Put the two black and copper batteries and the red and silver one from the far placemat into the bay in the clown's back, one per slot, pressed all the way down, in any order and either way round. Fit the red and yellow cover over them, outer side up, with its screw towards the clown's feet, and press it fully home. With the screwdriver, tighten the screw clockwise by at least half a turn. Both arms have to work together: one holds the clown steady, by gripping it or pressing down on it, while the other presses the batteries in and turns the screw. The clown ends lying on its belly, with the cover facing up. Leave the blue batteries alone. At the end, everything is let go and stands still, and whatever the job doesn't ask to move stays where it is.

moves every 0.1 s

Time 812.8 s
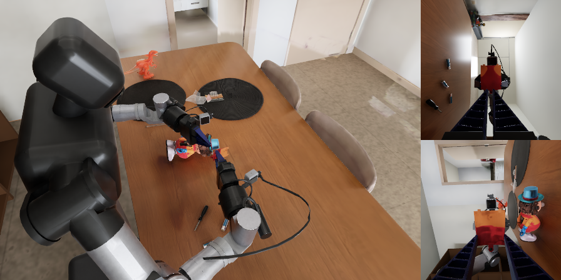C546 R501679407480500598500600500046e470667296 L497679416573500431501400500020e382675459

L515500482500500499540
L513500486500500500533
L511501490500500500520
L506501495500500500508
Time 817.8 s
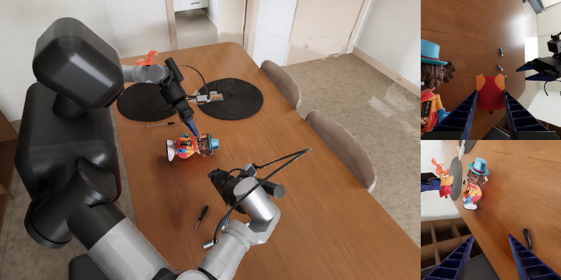C546 R498693386468564570555573459061e484645288 L484686434554561442514426435045e384645485

R496511489487492488500 L487504517514504504490
R496511489487492489500 L487505516514504504490
R496511490487491489500 L487505516514504504490
R496511490487491488500 L487505517514504504490
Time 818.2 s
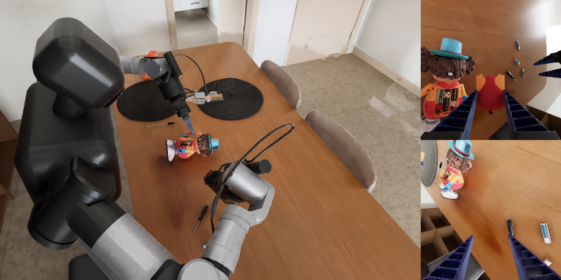C546 R497697381473580553571554454061e488640290 L479688442547575453514441420045e384637489

R496511490487492488500 L487505517514504504490
R496511489487492488500 L487505516514504504490
R496511489486491488500 L486505516514504504490
R495511490487491488500 L488507514514504504490
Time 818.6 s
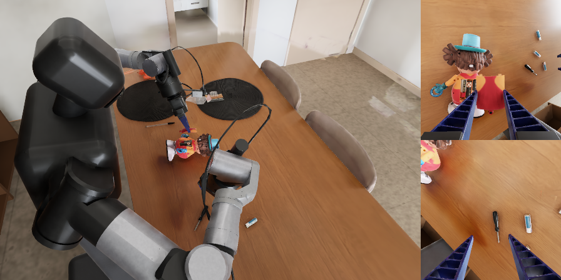C546 R496702377484593534583531454061e491637295 L473690449540586467513460410045e386631490

R495511491487491488500 L489509512514504505490
R495511491487491489500 L490512508514504505490
R495511493487491489500 L492514506514504504490
R494515492488492490500 L493517501513505504490
